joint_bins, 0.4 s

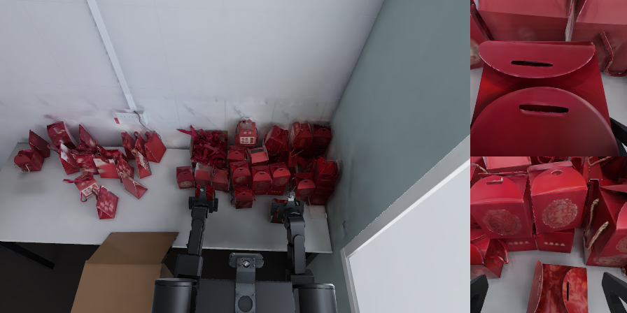R joints -8 5 1 -112 -10 1 61, 469 -193 203, 85 12 -51, 11 -99 -6, 99. L joints 14 -2 -4 83 3 2 -48, 533 188 66, 76 -3 -65, -3 -100 1, 99. Camera -113 43 1385, 57 0 -82, 3 -100 2

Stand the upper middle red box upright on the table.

78 120 144 170 110 133 167 253 116 117 129 178 136 130 90 255
